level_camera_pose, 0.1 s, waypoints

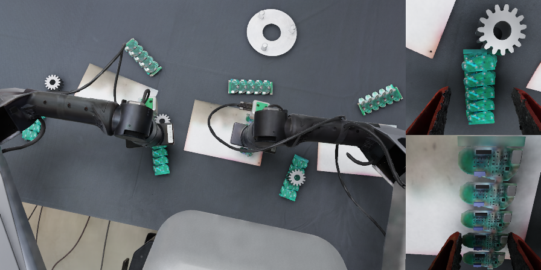R 116 883 114, -5 100 2, 97 5 -22, 36. L -118 863 117, 5 100 1, 100 -5 8, 53. Camera 919, 0 99 15, 100 0 0
R529721279495600502597505478036 L471716279505600501600495508053

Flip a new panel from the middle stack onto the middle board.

R527725277500600500598500479025 L471719277500600500600500507054
